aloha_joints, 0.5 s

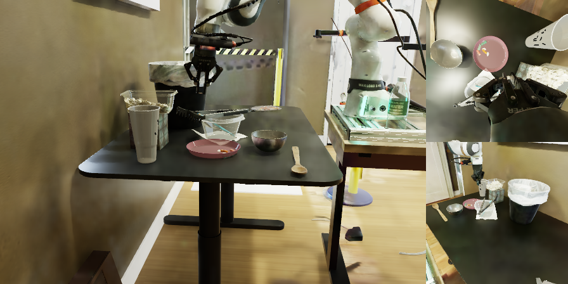R joints 20 23 4 -113 -1 142 98, 588 264 210, 10 6 -99, 96 26 11, 18. Camera 328 1552 388, 16 -95 -27, -99 -17 0
[0.351, 0.402, 0.067, -1.974, -0.010, 2.482, 1.711, 0.21]

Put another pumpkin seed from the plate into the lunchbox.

[0.322, 0.546, 0.062, -1.637, -0.038, 2.308, 1.579, 0.00]
